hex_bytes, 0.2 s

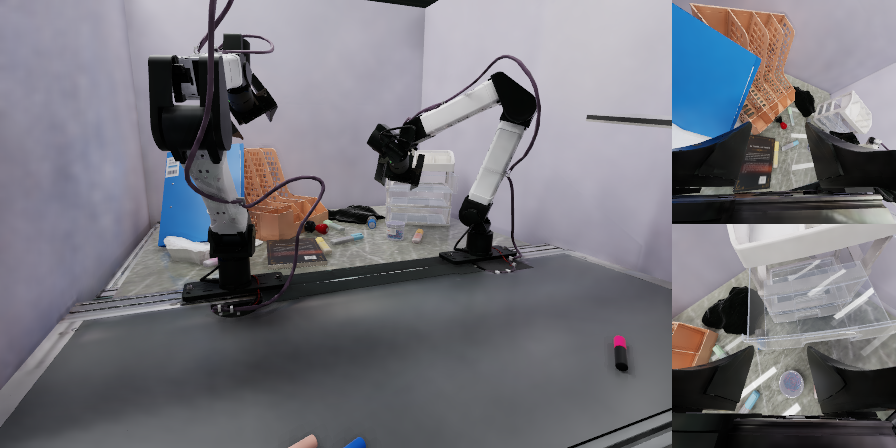R 202 135 1095, 23 36 90, 95 13 -30, 86. L -221 -40 937, -14 28 95, 81 -52 28, 87. Camera 307, 0 24 97, 100 0 0

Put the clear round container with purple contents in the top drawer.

7068186F27DD6FA7E2000800800800800800800000
